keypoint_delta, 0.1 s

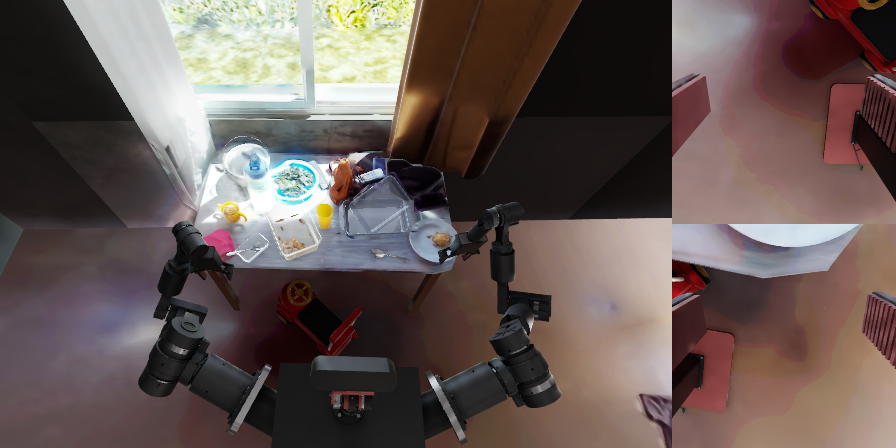R 473 1244 617, -1 99 10, 99 0 17, 86. L -417 1230 530, 1 100 2, 100 -1 -2, 86. Camera 1381, 1 85 53, 100 -2 0

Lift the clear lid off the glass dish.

R486504528502501502491491544 L500501498
